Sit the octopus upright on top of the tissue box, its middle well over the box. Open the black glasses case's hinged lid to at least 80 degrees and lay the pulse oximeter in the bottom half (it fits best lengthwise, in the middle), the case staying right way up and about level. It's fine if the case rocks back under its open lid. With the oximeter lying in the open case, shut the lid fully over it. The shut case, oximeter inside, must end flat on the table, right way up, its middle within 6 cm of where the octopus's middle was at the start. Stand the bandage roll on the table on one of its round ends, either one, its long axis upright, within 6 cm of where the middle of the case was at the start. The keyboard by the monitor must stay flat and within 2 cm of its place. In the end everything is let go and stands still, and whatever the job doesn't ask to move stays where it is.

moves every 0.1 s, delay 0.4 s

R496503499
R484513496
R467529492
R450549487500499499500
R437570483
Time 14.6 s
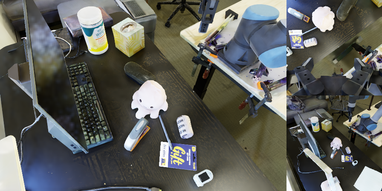C555 R544586374498600499516501599085

R430589479
R429604477500498498500
R447585482
R454591482
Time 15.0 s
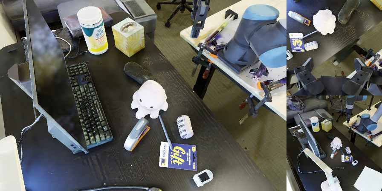C555 R537591372497600499516501599085

R462592483501499498500
R468594484
R475588486
R483571489
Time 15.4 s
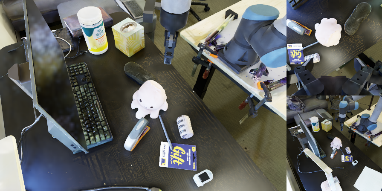C555 R521609368498600499515501599085

R491549493
R497531496
R500517498
R502510499
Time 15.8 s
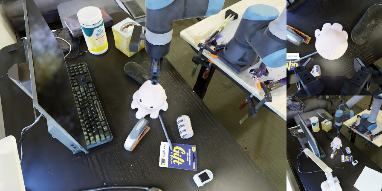C555 R511630364499600500514500599085

R502506500
R503505500
R503503500
R502502500
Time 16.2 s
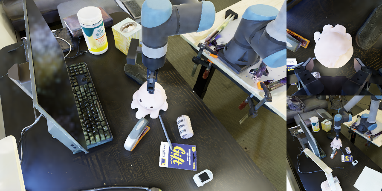C555 R508641362499600500514500599085

hold
hold
hold
hold
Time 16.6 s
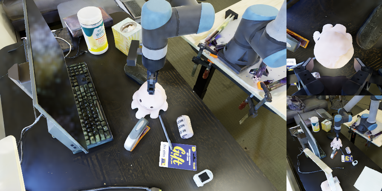C555 R509642362499600500514500599085

R500505500
R500511500
R499517500
R499521500
R499519500
R499520500
R499521500
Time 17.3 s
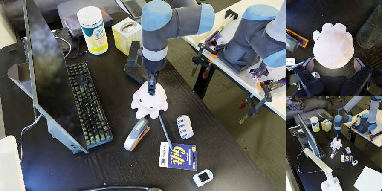C555 R509644362500600500514500599085

R499522500
R499523500
R499520500
R499518500
